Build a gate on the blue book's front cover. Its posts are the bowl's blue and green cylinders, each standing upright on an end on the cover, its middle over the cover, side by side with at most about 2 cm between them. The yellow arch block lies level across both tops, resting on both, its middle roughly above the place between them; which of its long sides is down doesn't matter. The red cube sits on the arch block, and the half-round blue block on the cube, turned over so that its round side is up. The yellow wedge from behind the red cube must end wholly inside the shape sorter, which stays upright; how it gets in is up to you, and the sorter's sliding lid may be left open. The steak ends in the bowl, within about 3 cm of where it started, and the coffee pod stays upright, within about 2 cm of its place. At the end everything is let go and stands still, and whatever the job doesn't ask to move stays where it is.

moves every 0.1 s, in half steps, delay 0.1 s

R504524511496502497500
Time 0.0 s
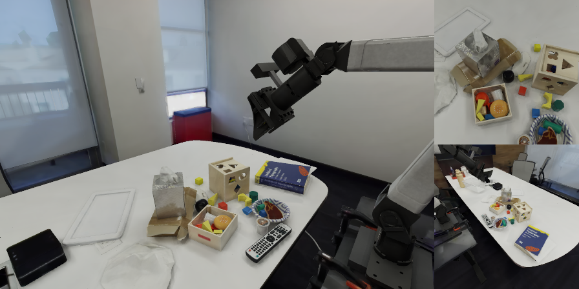C521 R525552403445568548565499576074

R511548524495506495500
R518576531489508490500
R528610531482510483500
R528624529481508481500
R526624526480506483500
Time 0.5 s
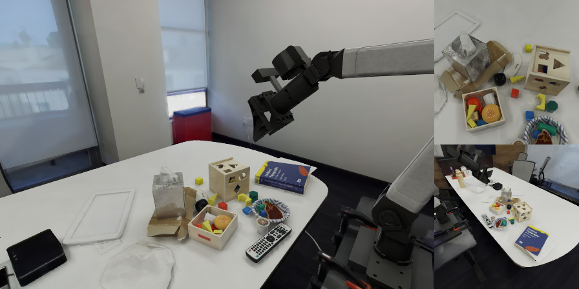C521 R527557410448568552570499571074

R529618525480506485500
R529616523480506485500
R530618519478506485495
R532618519478506485495
R532618517480506485500
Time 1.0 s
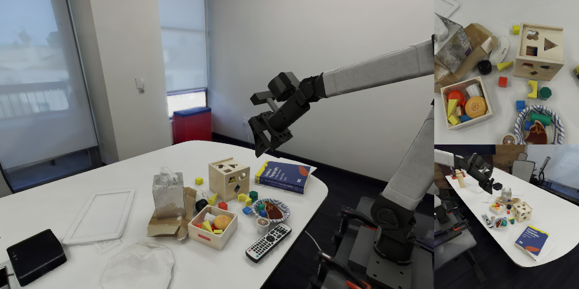C521 R531573419455574551575500566069

R534618515480506485500
R534618513478506485500
R535616511478508487500
R537616512480508487500
R539616512480508487500
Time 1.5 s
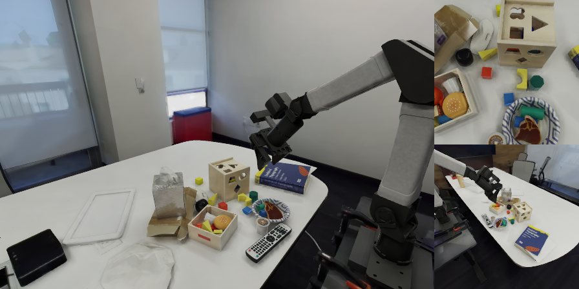C521 R535589427463579549580500560069

R539612508480508487500
R539610512480508487500
R538608516482510487500
R532590513485508490500
R528584518487508492500
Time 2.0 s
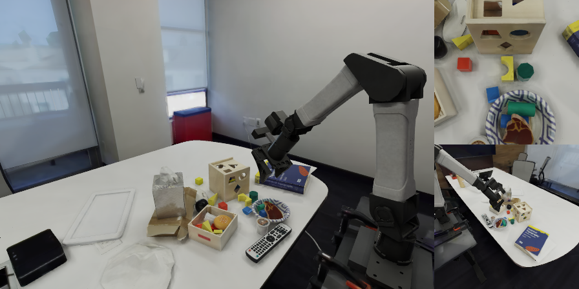C521 R541607434471584546585500553069

R522578526491508493500
R521572523491508493500
R516568513491506495500
R509560509493504495500
R505556509495502495500
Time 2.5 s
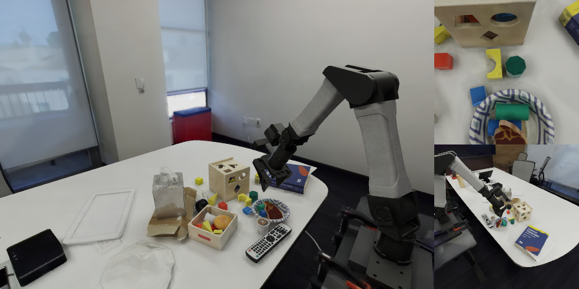C521 R543618439474586544587501550069

R508554503495502495500
R510546500493502495500
R509542497493502495500
R509538497495502495500
R507540497494502497500
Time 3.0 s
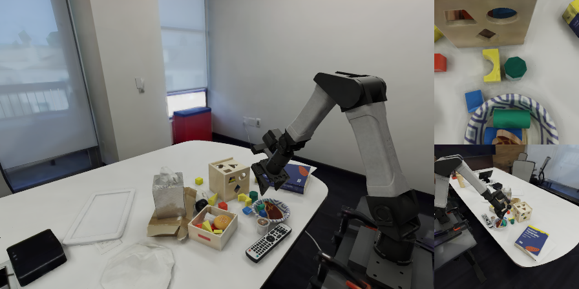C521 R542623441474586544587501549069

R507540495495502495500
R505542495495502495500
R507538493495500495500
R507532493495502495500
R509526491495502495500
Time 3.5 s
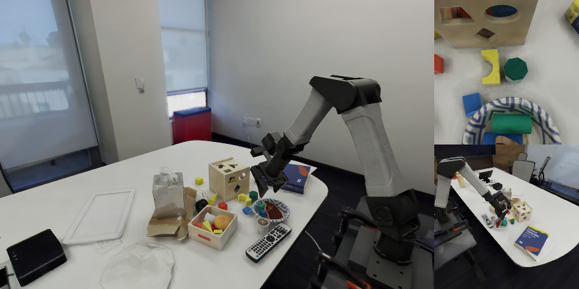C521 R542627442474586544587501549069

R509524491495502495500
R509524491495502495500
R509524491495502495500
R509520491495500495500
R505514495
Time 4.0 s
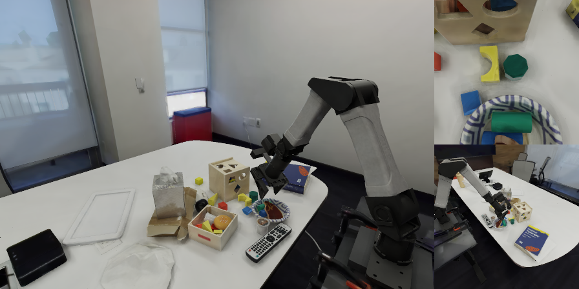C521 R542628441475587543587500549069

R503506496
hold
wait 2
R503510507500502500500
R506520515500506500500
R505526517
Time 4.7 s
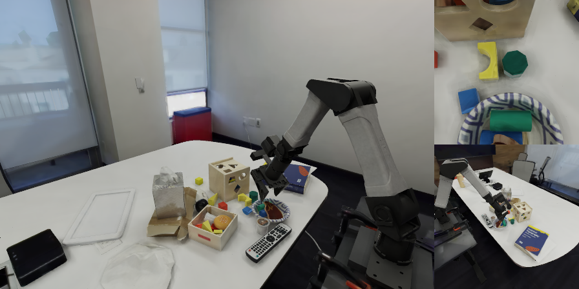C521 R542630441476588542587500549069

R504524517
R500520516
R495518517
R495520517
R496520516
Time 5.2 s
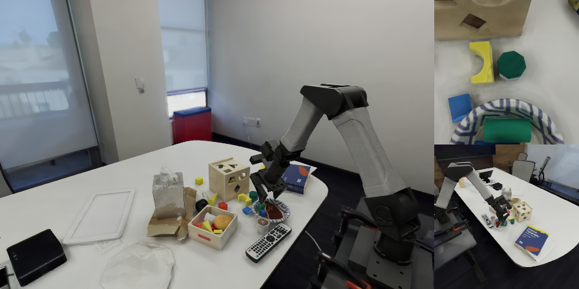C521 R542636444477588542588500548069

R494522513
R492520513
R495514509
R495512509
R493512509
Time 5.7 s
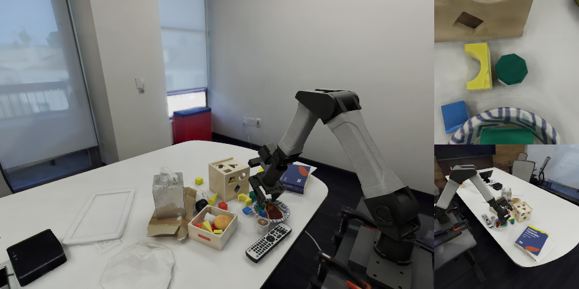C521 R541640446478588542588499548069

R492512511
R495514509
R495514509
R495514509
R495510505
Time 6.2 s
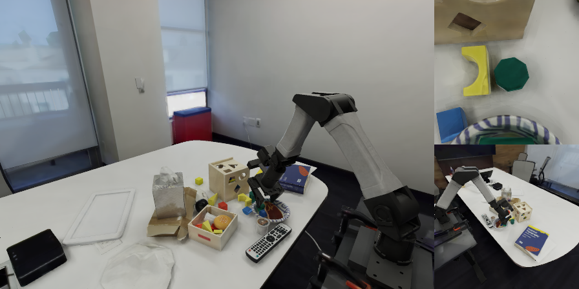C521 R541642448478588542588499548069

R495506503
R497502504
R497500504
R497500504
R496500501
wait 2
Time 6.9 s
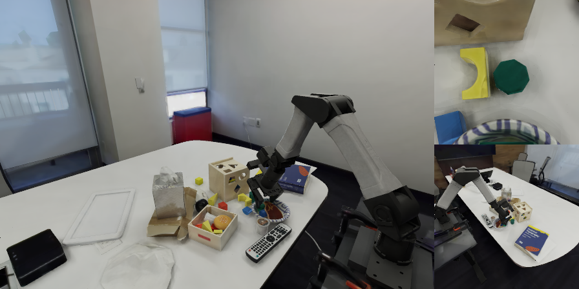C521 R540643448478588543588500547069

hold
hold
R500502500500498498477
R500500500500498498477
R502500500500498498489
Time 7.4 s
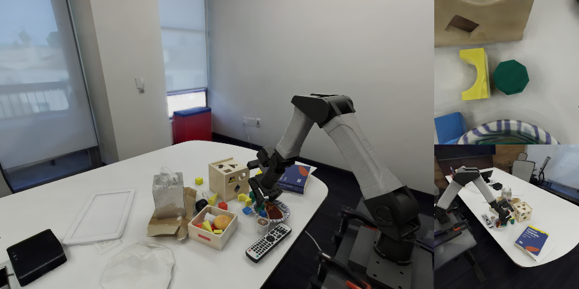C521 R540643449478588543588500547057

R502500500500498498490
R493454517506498501490
R483410534511498506490
R474366549513498506490
R466328566517498509490
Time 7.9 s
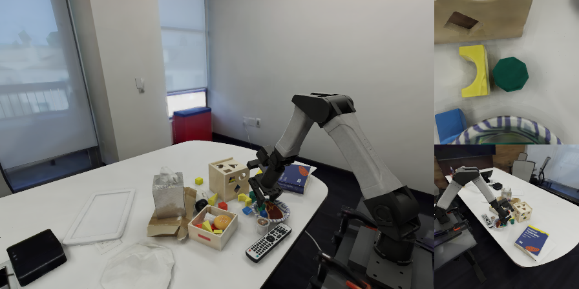C521 R541641448479589540589500547056

R466352564521498509490
R497368548515498506490
R533388519500496500490
R560410505492494497490
R570414517496494497490
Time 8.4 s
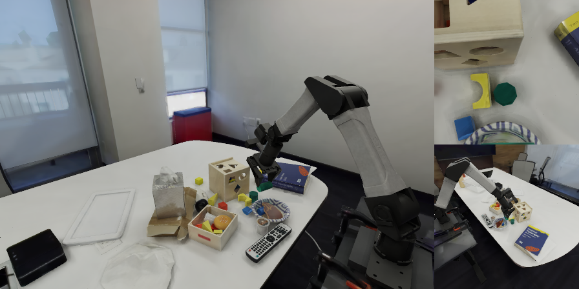C521 R541621454481590539589499546056

R562422518500492500490
R557446511498490500490
R560466505494488501490
R567478500490490500490
R544478505496490501490
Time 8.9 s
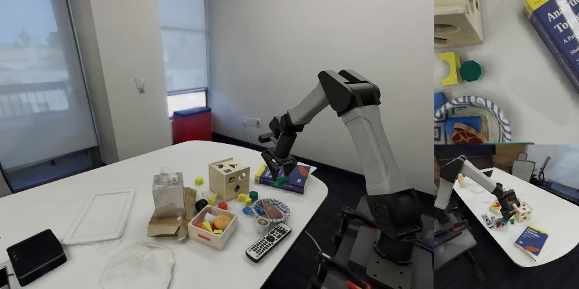C521 R558616454486594530589499545056

R539498508498490502490
R544518503496490501490
R551534498492488501490
R563548497490490500490
R565554500490490498490
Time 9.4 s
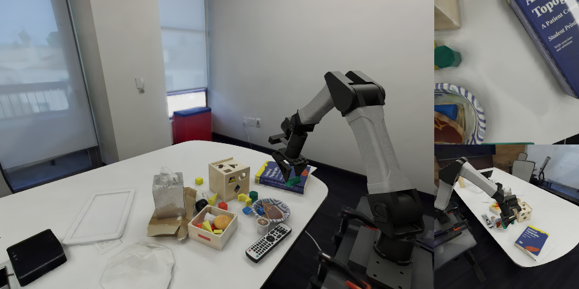C521 R570619455488596526588498547056

R544542501494490501490
R530540505498490502490
R521542507500490502490
R514552504499492504490
R510558498497494504490
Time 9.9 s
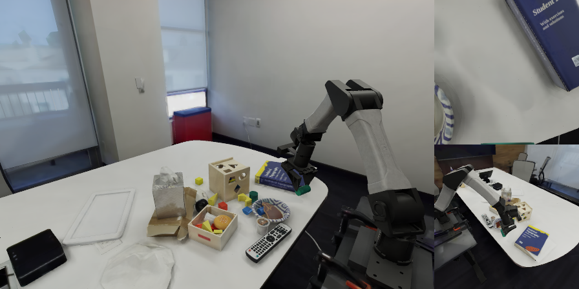C521 R580630455490597522588498548056

R505540495497494504490
R497536491497494506490
R495534495499494506490
R495536493497496506490
R496532487495496505490
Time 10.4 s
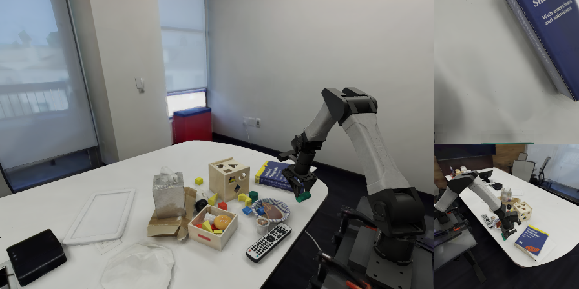C521 R581638456490597522587497549056

R496526489497496506490
R497520495499496504490
R497520493499496504490
R496522489497496506490
R496522489497496506490
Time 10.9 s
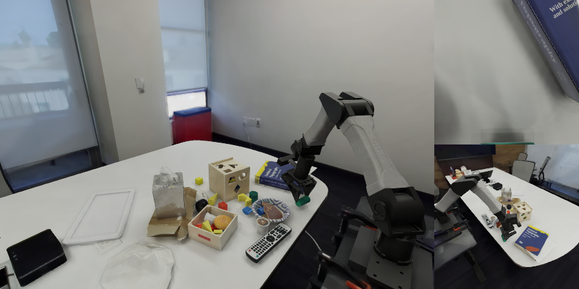C521 R581643456490597522587498549056

R496518489497496506490
R498512490497496504490
R498508490497496504490
R497504491497496504490
R497504491497498504490
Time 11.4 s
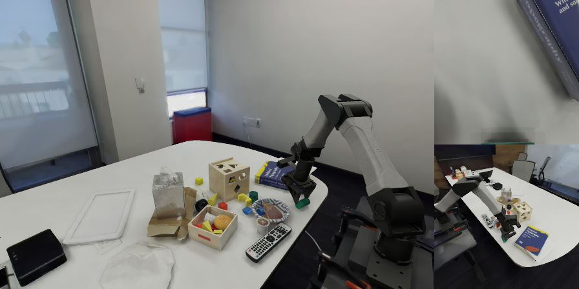C521 R581645456490597522587498549056

R497504491
R497504491497496504490
R497504491
R497504491
R497504491
R499504492
R499504492
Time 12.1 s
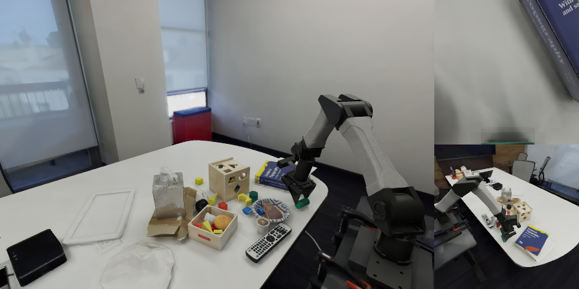C521 R581645456488597522586499551056

R501504492
R501502494
hold
hold
hold
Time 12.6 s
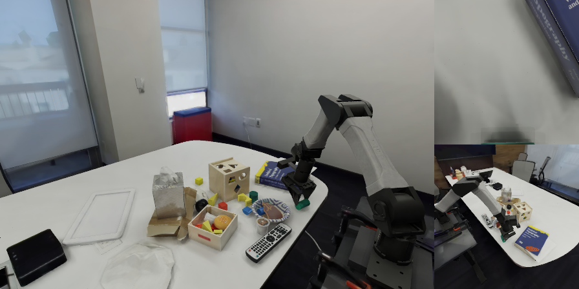C521 R581646455488597521586500551056

R500500500500502500519
R500500500500502500519
R500500500500502500514
R500500500
R501454506506502501500
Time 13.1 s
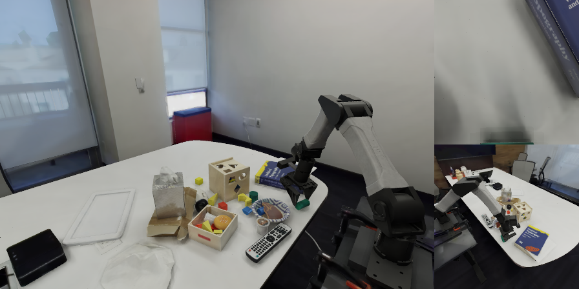C521 R581646455488597520586500551075

R502410514510500502500
R506374515510508502500
R507344535514516502500
R507362535510530502500
R507394531504540503500
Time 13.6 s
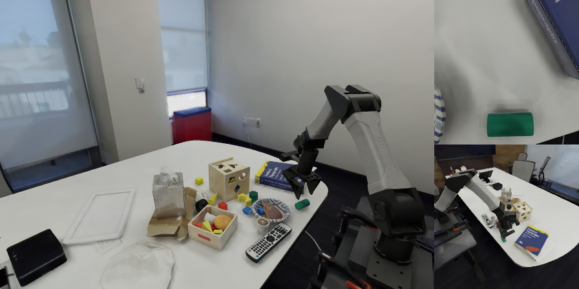C521 R582633451489598516588503548075

R508418529500548502488
R508426528500552502488
R506424537502554500500
R506424537502554500500
R506428537502554500500
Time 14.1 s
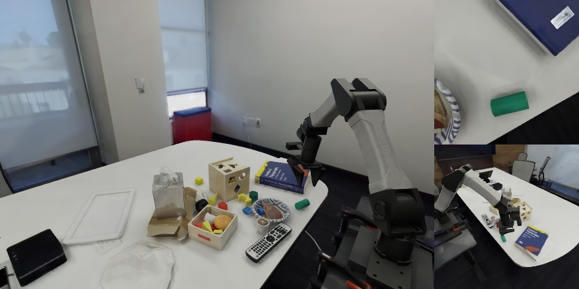C521 R583622451490599509597508522063

R509434534500554500500
R509444532500554498500
R510456530498554498500
R508470526496554499500
R509482522494556499500
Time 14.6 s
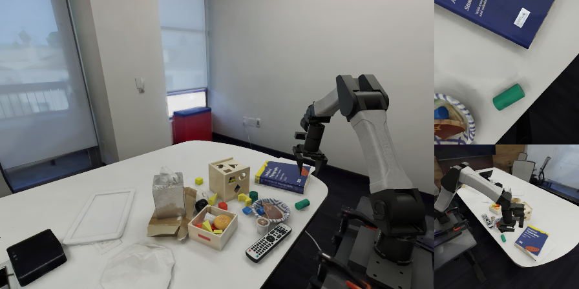C521 R584613453491599507599509490062

R507490521492556501500
R505494521492554501500
R505500523494554501500
R505502523494554501500
R505508521492554501500
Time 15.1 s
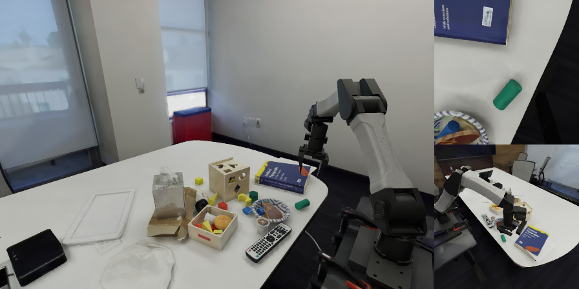C521 R585613454491600501591508459062

R507512521492554499500
R505516519492554501500
R504518517490554500500
R503522519490554500500
R501526520491554503500
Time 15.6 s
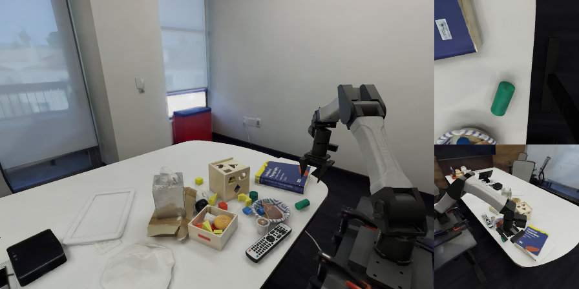C521 R587619454490599494573503432062

R497532520496546501500
R495532519498536502500
R494532513498528502500
R493532505495522503500
R494522501496516501500
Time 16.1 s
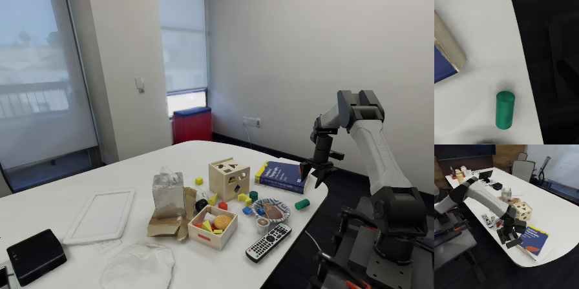C521 R587626456488599492556500417062

R494518501498512502500
R493516503500508502500
R493518503
R492520501
R492520499
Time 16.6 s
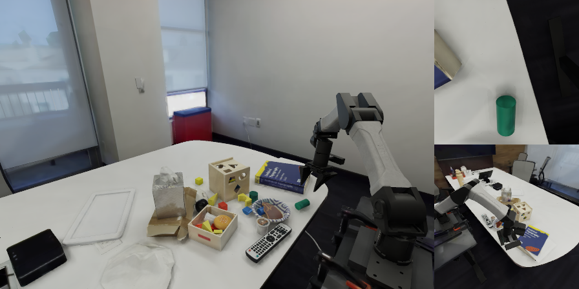C521 R587629456487599492552499414062

R492518499
R492512499
R492508501
R494506501
R493504503
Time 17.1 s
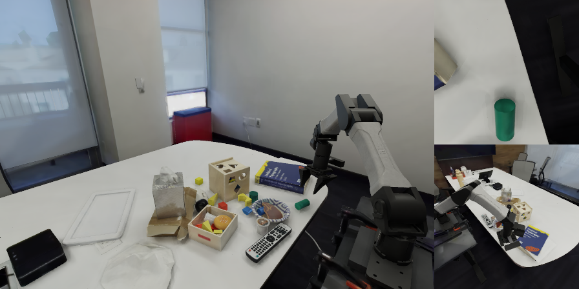C521 R586631456487599491551499414062

R494504501
R494504501
R495502503
R496502501
hold
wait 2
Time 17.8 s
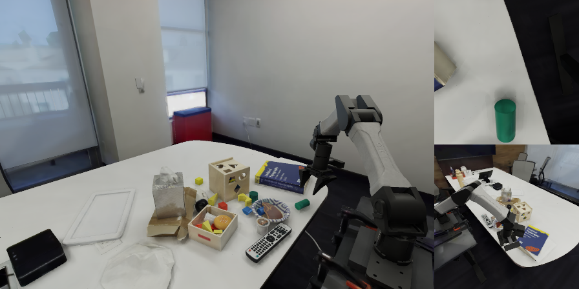C521 R586632456487599491550499413062

hold
R498518502500498498500
R494538499
R493552495
R490556488496496499500
R490540486
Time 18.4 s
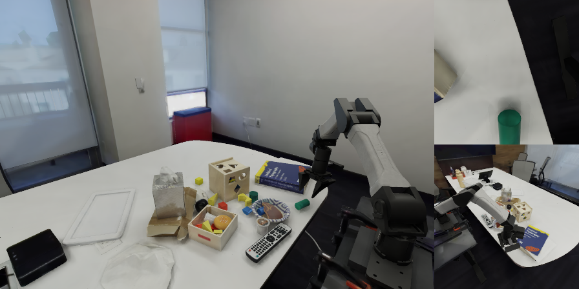C521 R586638457487599493549500413062

R489532490
R489526492
R491526495
R489520490
R491518491
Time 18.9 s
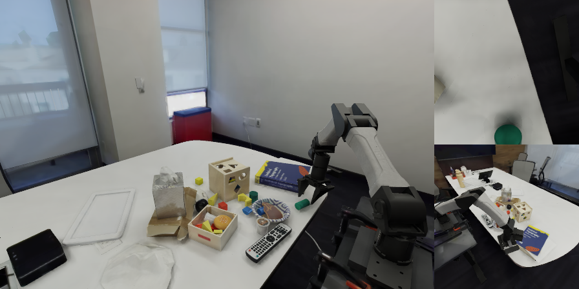C521 R586644456487599492550500413062

R491518493
R491518495
R489520492
R489520492
R491512493
